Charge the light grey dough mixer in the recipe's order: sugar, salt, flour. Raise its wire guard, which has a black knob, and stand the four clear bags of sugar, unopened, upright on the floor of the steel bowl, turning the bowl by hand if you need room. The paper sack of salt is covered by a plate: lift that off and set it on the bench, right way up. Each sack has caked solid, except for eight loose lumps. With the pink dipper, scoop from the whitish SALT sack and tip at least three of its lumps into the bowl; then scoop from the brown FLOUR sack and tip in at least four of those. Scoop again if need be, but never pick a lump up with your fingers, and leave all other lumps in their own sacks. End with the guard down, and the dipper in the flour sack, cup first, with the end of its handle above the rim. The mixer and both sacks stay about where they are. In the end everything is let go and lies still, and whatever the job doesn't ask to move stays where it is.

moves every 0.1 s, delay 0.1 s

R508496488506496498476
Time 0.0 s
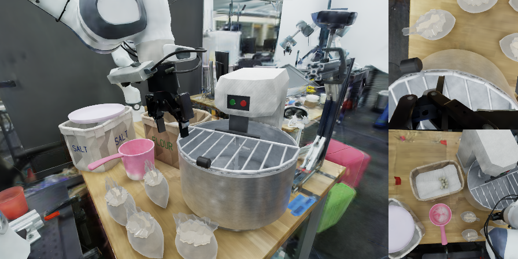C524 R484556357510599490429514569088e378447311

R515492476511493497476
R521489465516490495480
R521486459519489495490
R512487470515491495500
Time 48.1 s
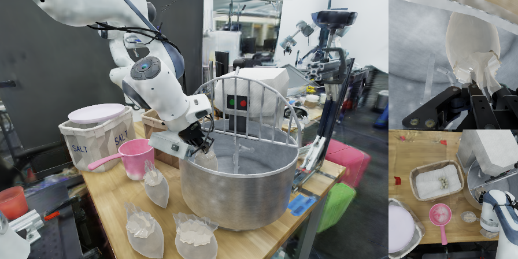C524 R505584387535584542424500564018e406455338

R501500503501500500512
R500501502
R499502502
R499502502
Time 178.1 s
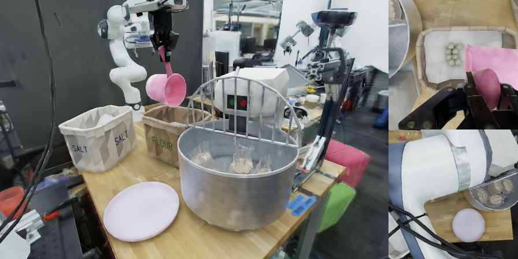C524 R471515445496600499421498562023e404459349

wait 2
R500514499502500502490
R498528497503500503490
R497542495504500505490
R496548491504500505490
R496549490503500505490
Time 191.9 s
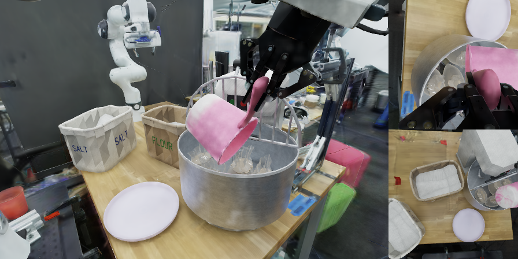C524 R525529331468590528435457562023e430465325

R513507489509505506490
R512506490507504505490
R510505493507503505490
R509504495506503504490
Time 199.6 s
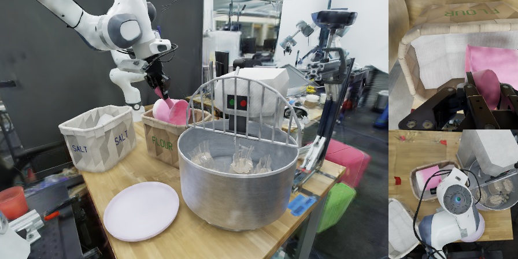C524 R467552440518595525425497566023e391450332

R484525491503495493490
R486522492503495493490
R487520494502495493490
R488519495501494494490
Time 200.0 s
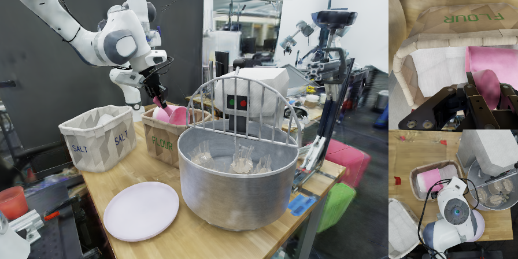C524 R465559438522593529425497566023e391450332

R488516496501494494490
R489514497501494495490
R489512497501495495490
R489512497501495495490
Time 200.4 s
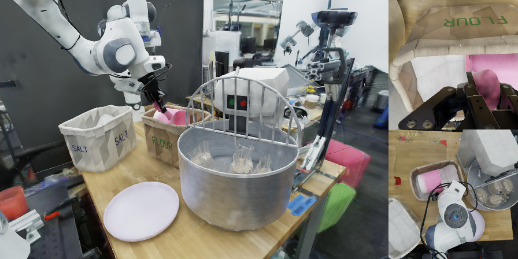C524 R464564438524593530425498566023e392450333

R489512497501495495490
R489509497501494495490
R490506497501494496490
R490504496500494496490
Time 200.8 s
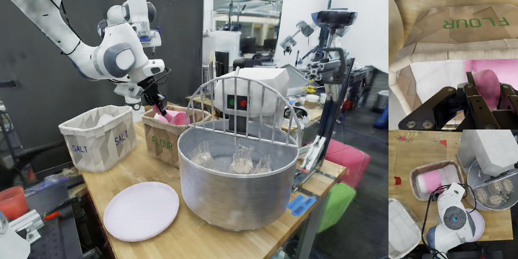C524 R464566438525592531425498566023e393451334

R490502496500494496490
R490502496500494496490
R490502496500494496490
R491501496500495497490
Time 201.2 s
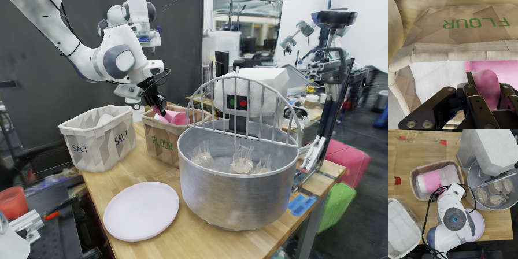C524 R463567438525592531424499565023e393451334

R492499497500497498490
R494498497
R496498497
R498498498
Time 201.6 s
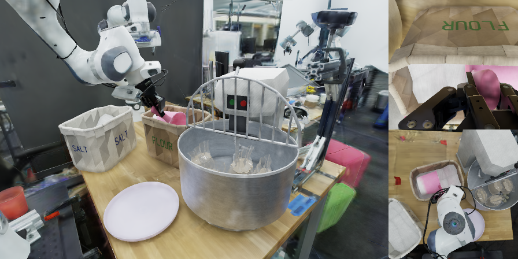C524 R462567437526591532422501562023e392450334

hold
hold
hold
hold
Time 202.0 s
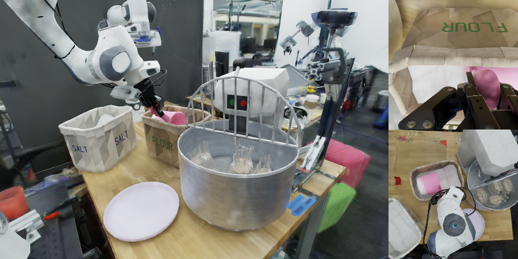C524 R461567436527591532422501562023e392450333

hold
R501500501500500500530
R501500501500500500529
R501500501500500500529
R501500501500500500520
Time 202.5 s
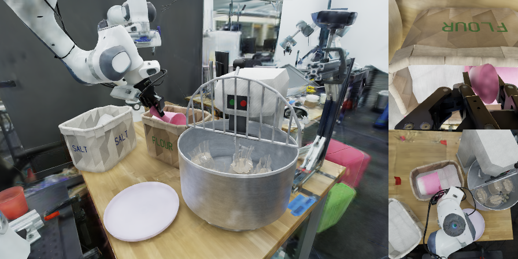C524 R461567437527591532422501562036e392450333

R501501501500500500511
hold
hold
hold
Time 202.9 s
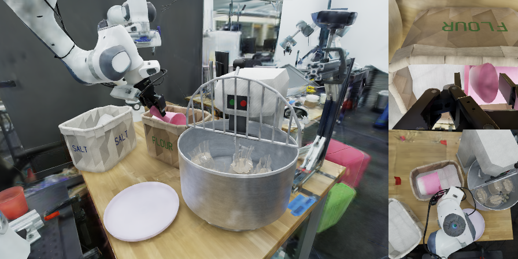C524 R461567437527591533422501562052e391450332

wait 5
R499485500
R498468498
R496454495
R494444492
R498438486499499502512
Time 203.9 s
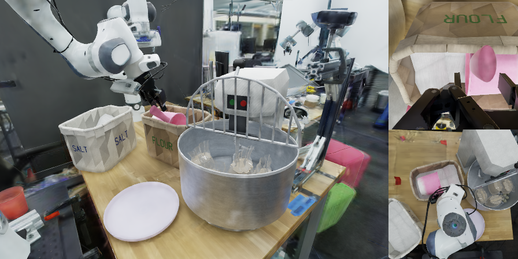C524 R462560437528590533422501563052e389449330

R502436481499498502512
R514436474498497503509
R522437469498496503500
R529440465498495503500
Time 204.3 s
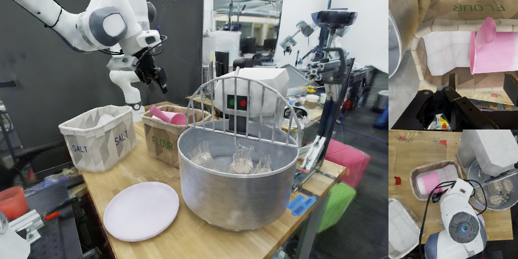C524 R466541433528591531422502563064e384448320

R533443464498494503500
R537450462498494504500
R541455461498494504500
R539466465498494504500
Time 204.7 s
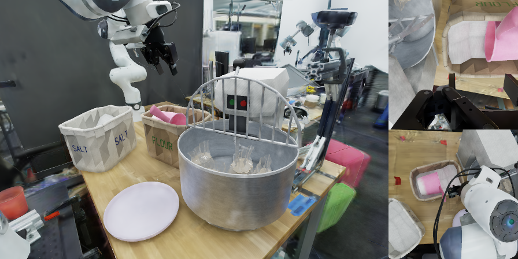C524 R478523421526592530421502561064e382447314

R536475469499494503500
R532482474499495503500
R523490484499495503500
R524492485499495503500
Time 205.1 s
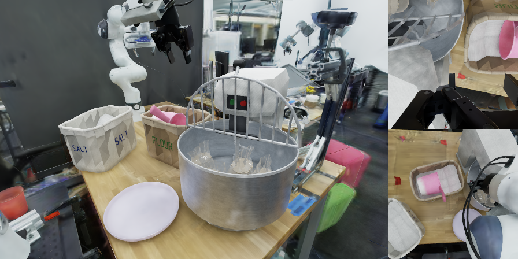C524 R490515409524593529420502560064e383447313

R527492484500495503500
R532491480500495503500
R526492484500495503500
R527492483500495503500
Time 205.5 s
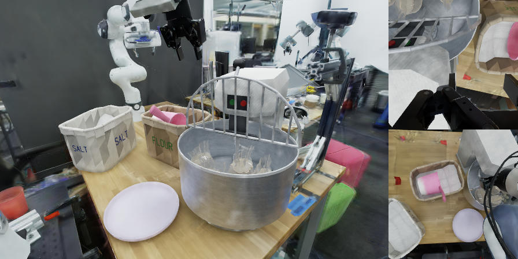C524 R498512402523593528419502558064e386448314

R528491483500495503500
R532489480500495502500
R527491485500495502500
R528491485500495502500
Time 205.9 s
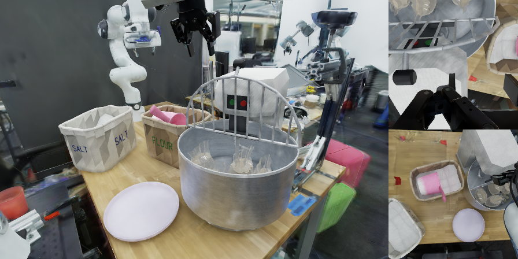C524 R507509395521594527418502557064e389448316

R529491484500495503500
R532490482500495503500
R528491486501495502500
R526492488501495502500
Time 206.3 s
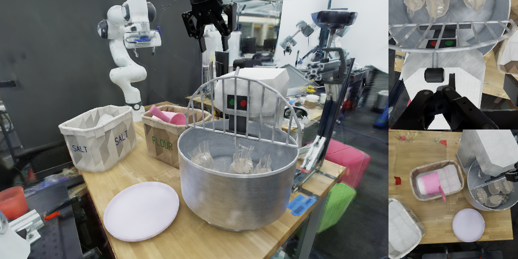C524 R515506387520595526417502556064e393449319

R522494492501495502500
R520494493501496502500
R518495495501496502500
R515495497502496502500
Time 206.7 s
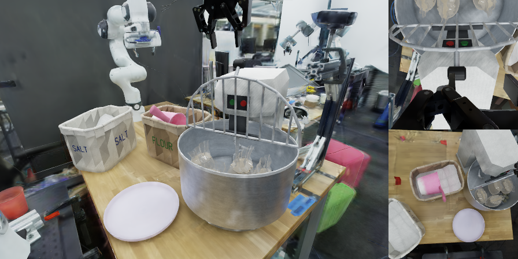C524 R522505382519595525417502555064e397449321

R512496498502496502500
R511497499502496502500
R510497500502496501500
R509497500502496501500
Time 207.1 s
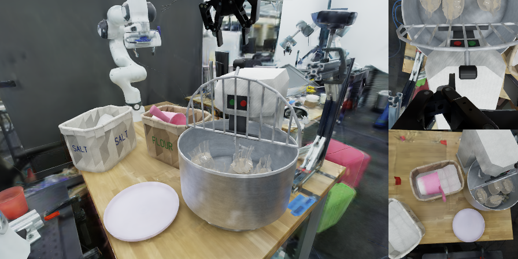C524 R525503380519595525417502555064e400450323

R509497500502496501500
R506498501502496502500
R504499502502496502500
R503499504502496502500
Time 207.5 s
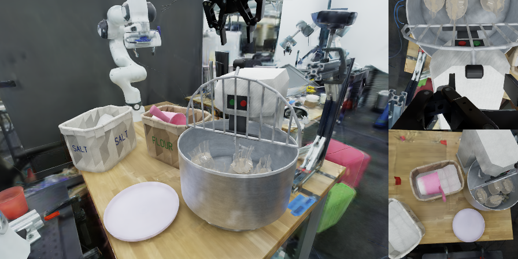C524 R527503379518595524416502555064e401451324

R502500505503496501500
R502500505503496501500
R501500505503496501500
R501500503502497501500
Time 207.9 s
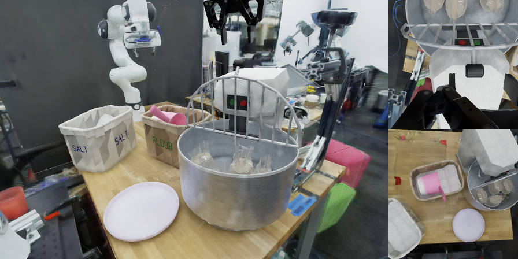C524 R527503379518595525416501554064e402451324

R501500503
R500500503
R500500502
hold
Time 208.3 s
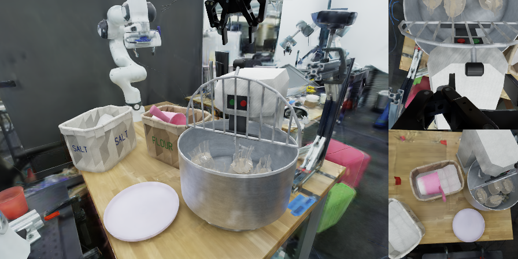C524 R528503380516595527414500552064e403451325

hold
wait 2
R502512505
R504523509
R506530512
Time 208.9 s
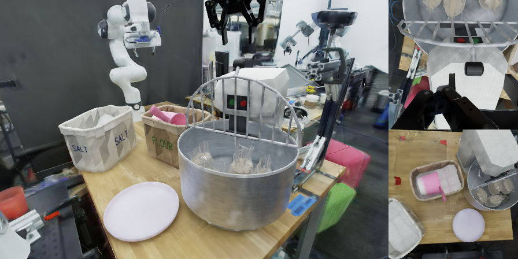C524 R528504380516595527414500552064e403451325

R507526509
R507524508
R506520506
R505518506502501498500
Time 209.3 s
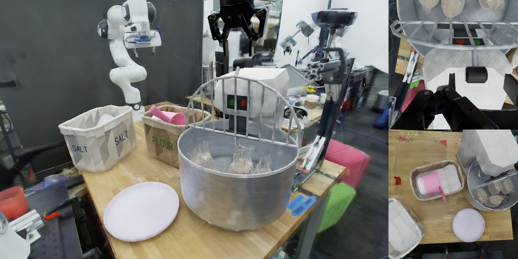C524 R529511383514595526414499551064e406453328

R504516505502500498500
R503514505
R503513504
R503512504
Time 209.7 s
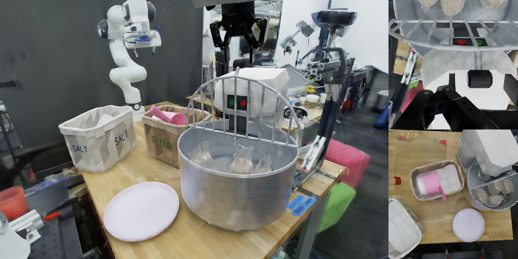C524 R531515385514595527414498551064e407453329

R503512504
R502511504
R502509503
R501506502
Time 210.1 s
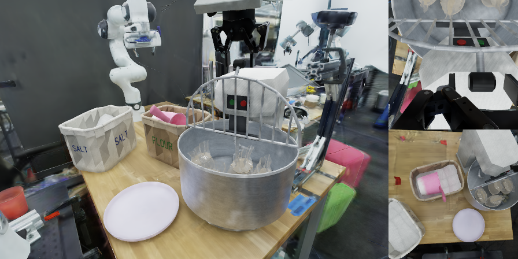C524 R531518386514595527414498551064e408454330

R501504501
R500503500501501497500
R500503500501501497460
R498502500501501498460
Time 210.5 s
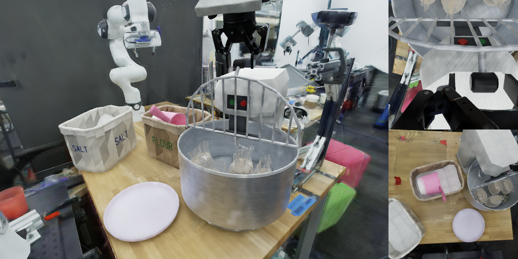C524 R532519386515595527414499552062e408454330

R496501499500500499460
R495498499500500499460
R496497499500500500460
R500498497500500499468
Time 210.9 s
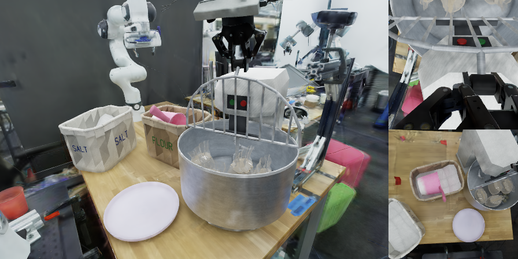C524 R532519387516595528414500552032e407453329

R500498497499500500468
R500498497499500500468
R500498497
R500498497
R500498497
R499498497
R499498497
R499498497
R499498497
R499498497
R499498497
R500498497
R500498497
R500498497
R500498497
R500498497
R500498497
R500498497
R500498497
R492498485500500500490
R484499472501500499490
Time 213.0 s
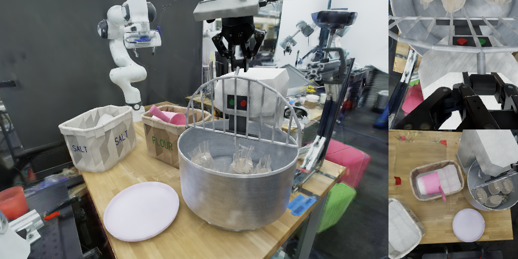C524 R532519387517595528414500552032e406453329

R483499470
R478502462502500499490
R475504457503500498490
R478504463502500498490
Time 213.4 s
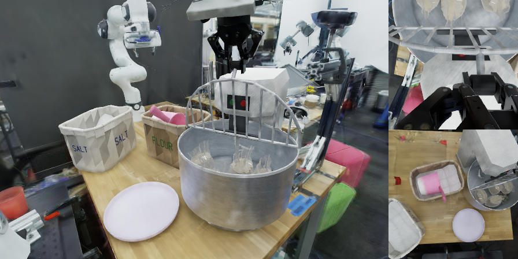C524 R528520380517594528414500552032e402451325

R477508460502500498490
R475511458503500498490
R479510463
R477514460
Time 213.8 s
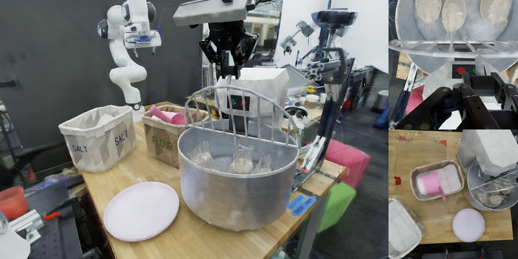C524 R522522371518593531415500552032e395449318

R476518459502500498490
R479516464
R478521462502500498490
R477526460
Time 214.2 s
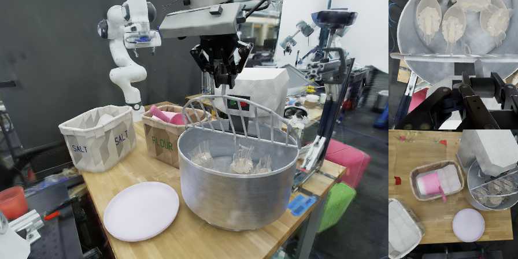C524 R517526363520592533414500552032e389448312

R480523465
R479529464502500499490
R479533464
R481530468
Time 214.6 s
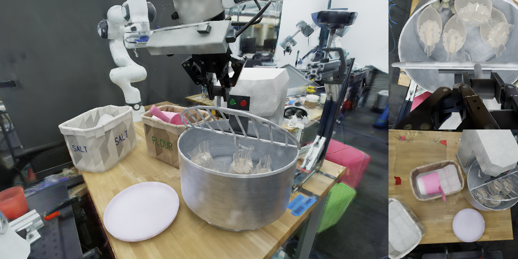C524 R513532356521592534414501551032e385448307

R481536468502501500490
R482541468503501500490
R484537472
R484544473503501500490
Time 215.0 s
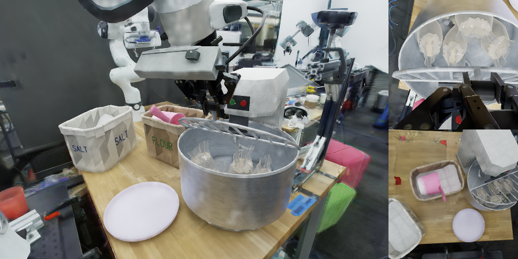C524 R509539350523591536414501551032e382448304

R485548474503501500490
R487544477
R488549479
R490549482501502501490
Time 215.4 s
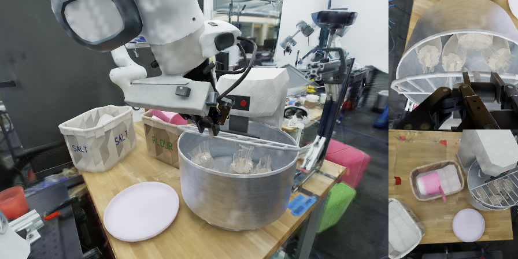C524 R506548345524589538414501551032e381448302

R491550484501502501490
R493544486
R494543488
R495542490499502503490
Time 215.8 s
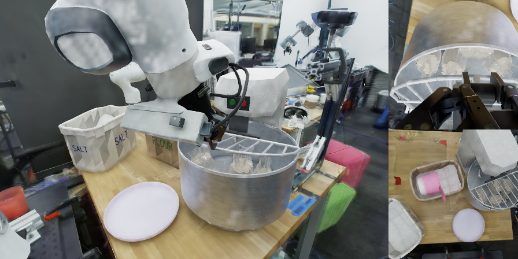C524 R505555342526588541414502551032e382449301

R496541491499502503490
R496540492498502503490
R497538493498502503490
R498537494497502502490
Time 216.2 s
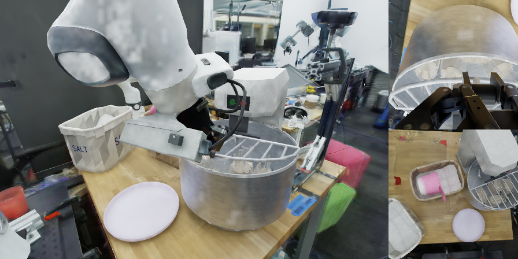C524 R504559341525587543414501550032e384449302

R498536495497502502490
R498535495497502502490
R499533496497502502490
R499530496497502502490
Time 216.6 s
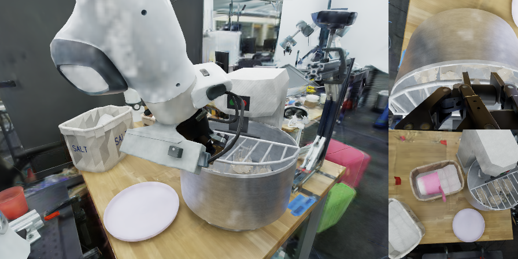C524 R504563341525586543413500550032e386449303

R499527497496502502490
R499525497496502502490
R500524497496503502490
R500524497496503502490
